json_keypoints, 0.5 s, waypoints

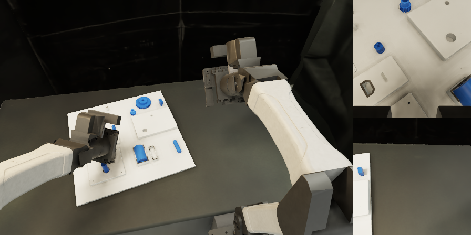R 331 -252 204, 71 0 -71, 0 -100 0, 74. L 307 103 36, 59 -28 -76, -44 -90 0, 10. Camera -123 -30 716, 63 -12 -77, -18 -98 0
{"right": {"points": [245.8, -251.8, 288.6, 331.0, -205.4, 203.8, 330.5, -299.2, 203.8]}, "left": {"points": [236.8, 136.7, 127.3, 300.8, 89.5, 36.2, 313.7, 116.1, 36.3]}}

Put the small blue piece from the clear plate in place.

{"right": {"points": [245.8, -251.8, 288.5, 331.0, -205.3, 203.7, 330.5, -299.2, 203.7]}, "left": {"points": [236.3, 136.9, 130.5, 296.8, 84.1, 38.9, 315.3, 122.1, 38.9]}}
